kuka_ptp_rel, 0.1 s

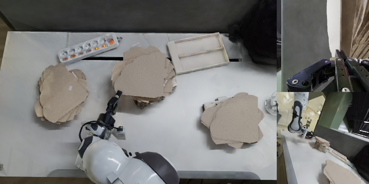R joints 39 39 7 -123 -112 99 71, 577 251 154, 92 -38 -8, -8 3 -100, 3. Camera 255 167 1193, 30 0 -95, 0 -100 0

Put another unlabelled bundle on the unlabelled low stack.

PTP_REL {A1 0.01, A2 -1.17, A3 0.12, A4 -0.69, A5 0.26, A6 0.12, A7 -0.47}
GRIP(0.2)
